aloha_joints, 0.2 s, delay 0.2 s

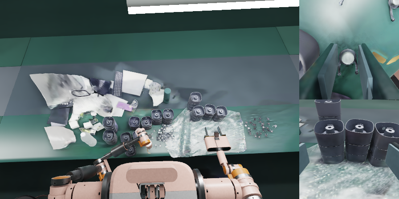R joints 61 -72 -80 -121 19 23 0, 376 -414 186, 94 1 -34, 2 -100 2, 78. L joints -103 -101 154 -94 -9 106 -14, 330 47 40, 0 -6 -100, -80 -60 4, 20. Camera 1 -5 1401, 45 1 -89, -3 -100 -2
[-1.805, -1.758, 2.695, -1.632, -0.166, 1.844, -0.249, 0.25, 1.059, -1.264, -1.392, -2.114, 0.336, 0.404, -0.001, 1.00]

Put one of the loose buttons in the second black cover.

[-1.805, -1.747, 2.669, -1.721, -0.193, 1.877, -0.244, 0.05, 1.062, -1.261, -1.389, -2.118, 0.339, 0.410, 0.000, 1.00]
